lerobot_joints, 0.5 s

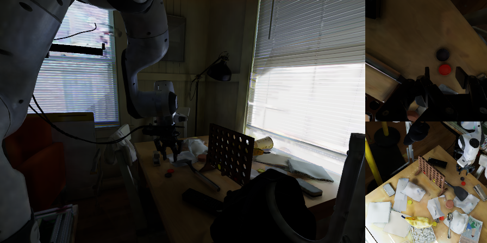R joints -2 28 37 -126 -38 147 23, 464 332 89, 10 1 -99, -65 75 -6, 50. Camera 182 -374 431, 43 88 -22, 90 -43 2
{"j1.pos": -1.9, "j2.pos": 27.7, "j3.pos": 36.5, "j4.pos": -125.6, "j5.pos": -38.4, "j6.pos": 147.5, "j7.pos": 23.2, "grip.pos": 57}

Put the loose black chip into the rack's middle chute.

{"j1.pos": -0.1, "j2.pos": 36.1, "j3.pos": 35.2, "j4.pos": -119.5, "j5.pos": -37.6, "j6.pos": 144.3, "j7.pos": 21.3, "grip.pos": 57}
